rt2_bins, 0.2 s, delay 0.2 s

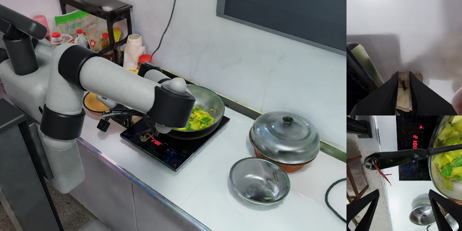R 303 -180 219, 0 0 -100, 100 1 0, 89. L 354 80 37, 24 -15 -96, 7 99 -13, 19. Camera -310 -725 949, 59 49 -64, 64 -77 1

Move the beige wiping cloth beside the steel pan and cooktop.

0 128 128 128 128 128 128 2 128 128 128 128 128 128 202
